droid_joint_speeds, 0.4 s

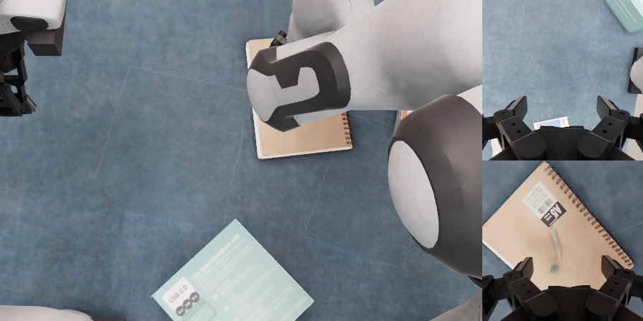R joints 14 12 4 -146 -2 158 8, 431 -106 61, 0 0 -100, -55 -84 0, 85. L joints 1 -41 0 -153 -1 112 44, 328 246 318, -1 -1 -100, -100 -2 1, 85. Camera 14 -13 1020, 29 1 -96, 3 -100 0

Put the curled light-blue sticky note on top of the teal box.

[-0.01, 0.10, 0.01, 0.04, -0.01, 0.05, -0.15, 0.00, 0.00, 0.00, 0.00, 0.00, 0.00, 0.00, 0.00, 0.00]
